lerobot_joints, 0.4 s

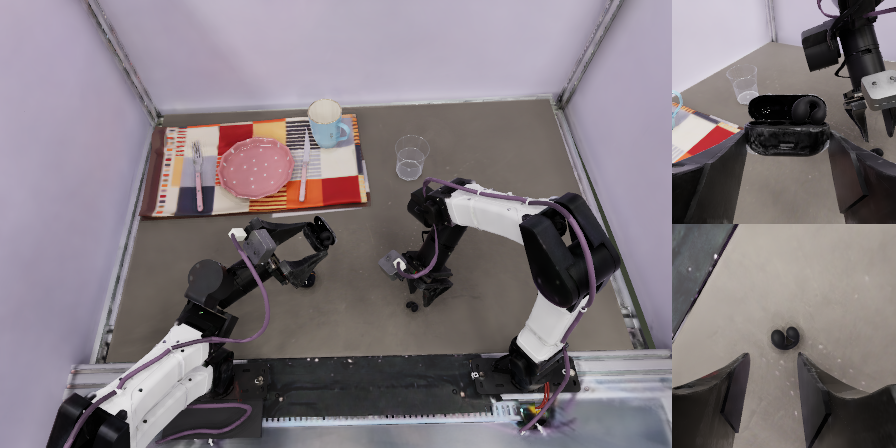R joints 32 100 61 -66 -39 -93, 158 -110 51, -52 43 -74, 80 55 -24, 41. L joints -27 40 7 44 31 -2, 211 103 215, 53 -84 16, -84 -54 -6, 67. Camera -179 29 951, 50 3 -87, -1 -100 -5
{"right_j1.pos": 32.0, "right_j2.pos": 99.9, "right_j3.pos": 60.9, "right_j4.pos": -65.6, "right_j5.pos": -39.1, "right_j6.pos": -92.7, "right_grip.pos": 46, "left_j1.pos": -26.6, "left_j2.pos": 39.6, "left_j3.pos": 6.6, "left_j4.pos": 44.3, "left_j5.pos": 31.3, "left_j6.pos": -2.1, "left_grip.pos": 76}

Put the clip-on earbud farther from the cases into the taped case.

{"right_j1.pos": 32.2, "right_j2.pos": 97.8, "right_j3.pos": 58.3, "right_j4.pos": -65.5, "right_j5.pos": -43.5, "right_j6.pos": -108.2, "right_grip.pos": 47, "left_j1.pos": -26.6, "left_j2.pos": 39.6, "left_j3.pos": 6.6, "left_j4.pos": 44.3, "left_j5.pos": 31.3, "left_j6.pos": -2.1, "left_grip.pos": 30}
